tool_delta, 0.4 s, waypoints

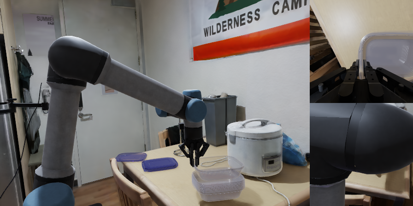R 145 351 850, -1 100 0, 99 1 10, 10. Camera 507, -1 11 99, 100 6 0

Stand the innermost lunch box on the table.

R501500484499500500491
